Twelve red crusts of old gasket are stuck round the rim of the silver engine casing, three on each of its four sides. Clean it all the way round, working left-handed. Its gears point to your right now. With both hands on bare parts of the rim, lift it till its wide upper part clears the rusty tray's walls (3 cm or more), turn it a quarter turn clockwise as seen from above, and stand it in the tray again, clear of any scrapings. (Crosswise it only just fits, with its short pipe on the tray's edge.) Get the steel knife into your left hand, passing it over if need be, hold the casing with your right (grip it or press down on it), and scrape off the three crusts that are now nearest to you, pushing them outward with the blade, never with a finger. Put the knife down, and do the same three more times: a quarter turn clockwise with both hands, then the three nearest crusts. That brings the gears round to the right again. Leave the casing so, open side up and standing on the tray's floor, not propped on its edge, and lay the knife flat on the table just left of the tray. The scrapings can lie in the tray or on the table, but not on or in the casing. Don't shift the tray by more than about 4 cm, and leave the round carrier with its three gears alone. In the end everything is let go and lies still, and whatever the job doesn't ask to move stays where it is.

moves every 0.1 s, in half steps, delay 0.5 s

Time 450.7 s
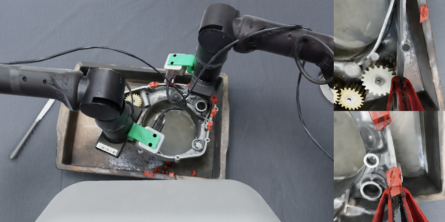C570 R529690329499600492540508591006 L483688303507600495449499414004

R459484431507566504495 L485480574503568502497
R452484438506562501495 L497480570503564502497
R446486446506558501495 L501478567503562502497
R444486457506548501495 L504476558503552502497
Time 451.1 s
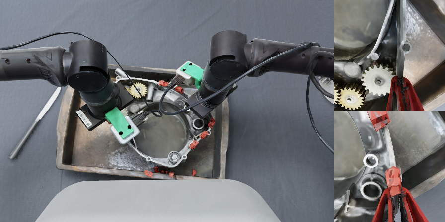C570 R529690315496600496581506558006 L476689316505600493413501450004

R445486464506540501495 L505476547505546503497
R457486478506526501495 L507476536506532501497
R464488486506516501495 L504476530506522501497
R477488496505506503495 L503474523504510500497
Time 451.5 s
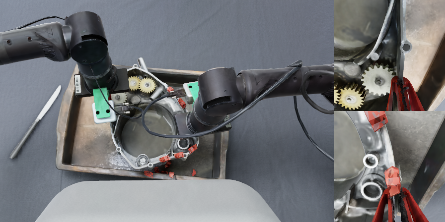C570 R521689301495600500599505511006 L475689328503600493400502498004

R485486503505498503495 L501474519
R490486506505496503495 L500474516
R490486506505496503495 L501474514
R490486506505496503495 L501474514
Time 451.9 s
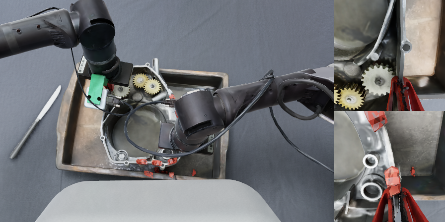C570 R514689295497600502599504486006 L476689333501600493403502523004

R490486506505496503495 L500474516
R491488504503496502495 L500478512
R492494498 L501486507
R494498494 L501494503
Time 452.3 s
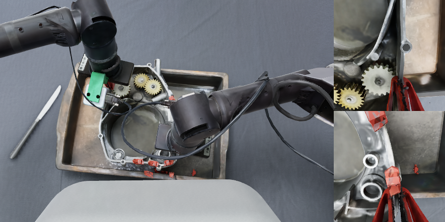C570 R514689295497600502599503484006 L476689333500600492403502525004

R496500495
R498500496
hold
hold
